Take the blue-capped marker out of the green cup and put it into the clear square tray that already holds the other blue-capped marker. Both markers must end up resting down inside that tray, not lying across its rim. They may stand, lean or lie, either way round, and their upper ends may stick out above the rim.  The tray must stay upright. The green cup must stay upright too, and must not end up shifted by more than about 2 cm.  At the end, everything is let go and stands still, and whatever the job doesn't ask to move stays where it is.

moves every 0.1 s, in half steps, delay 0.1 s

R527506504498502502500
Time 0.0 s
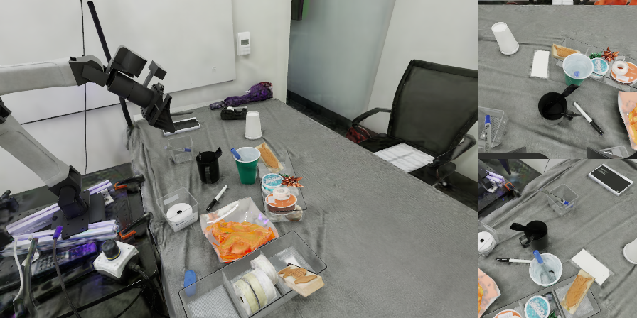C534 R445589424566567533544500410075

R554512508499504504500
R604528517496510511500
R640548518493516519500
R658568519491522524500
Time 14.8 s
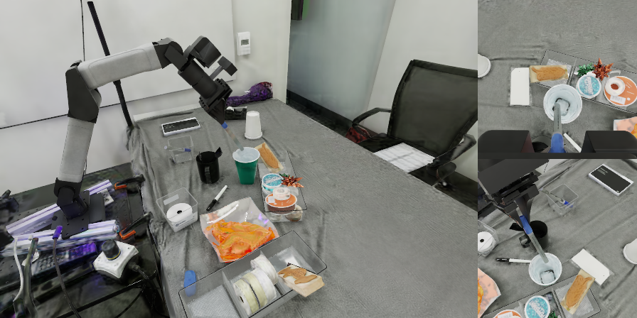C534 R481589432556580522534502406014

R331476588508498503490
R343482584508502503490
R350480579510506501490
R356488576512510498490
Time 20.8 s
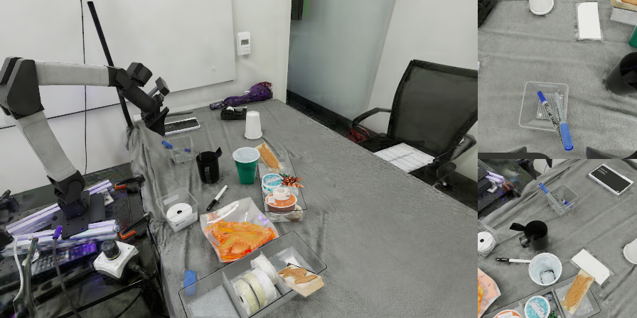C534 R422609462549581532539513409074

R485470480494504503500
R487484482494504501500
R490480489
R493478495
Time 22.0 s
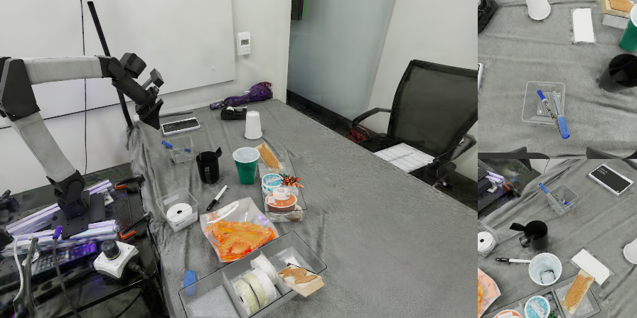C534 R420603460550581530537511408074

hold
hold
hold
hold
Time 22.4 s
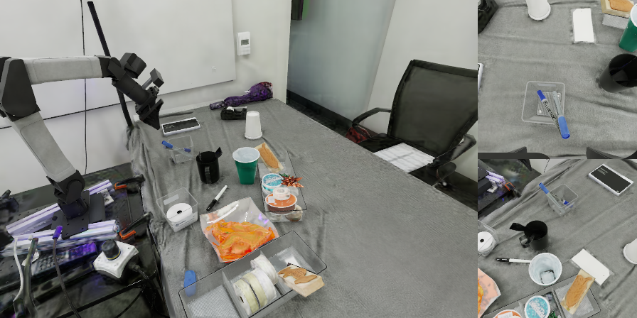C534 R420603460550581530537511408074

hold
hold
hold
hold
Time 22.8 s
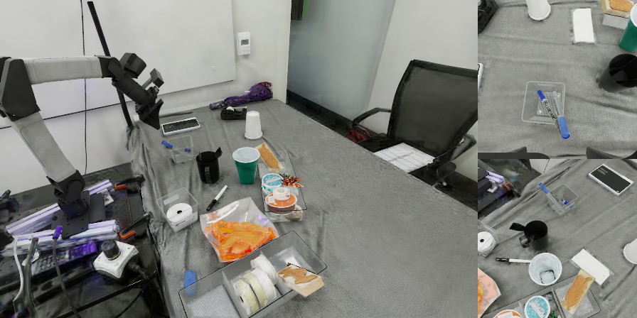C534 R420603460550581530537511408074

hold
hold
hold
hold
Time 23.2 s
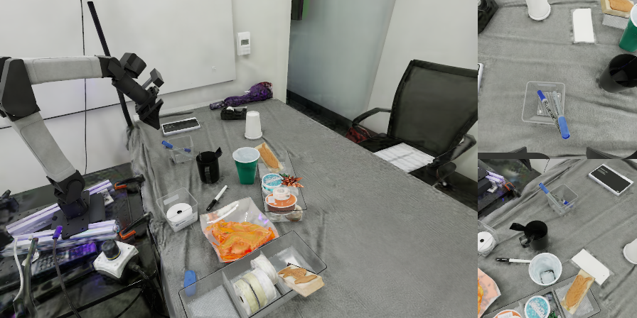C534 R420603460550581530537511408074

done
